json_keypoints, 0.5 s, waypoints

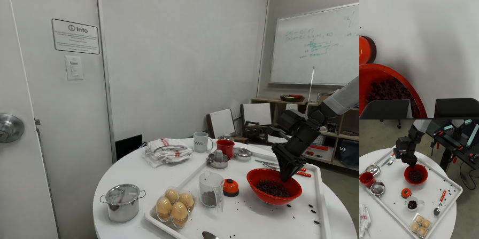R 408 -48 70, 42 13 -90, -34 -89 -29, 3. Camera 347 613 424, 61 -75 -25, -77 -64 1
{"arm": {"points": [357.1, -63.6, 177.7, 411.5, -37.9, 73.3, 403.7, -58.4, 66.7]}}

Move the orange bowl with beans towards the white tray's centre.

{"arm": {"points": [355.3, -60.0, 157.8, 408.8, -34.7, 52.9, 401.8, -52.6, 47.0]}}
